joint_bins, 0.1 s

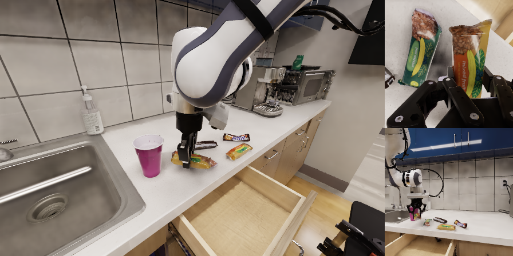R joints 6 22 5 -116 -4 139 -23, 595 107 246, 2 -1 -100, -56 83 -2, 43. Camera 302 370 541, 66 -62 -42, -68 -74 2

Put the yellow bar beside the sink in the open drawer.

128 128 128 128 128 128 128 7
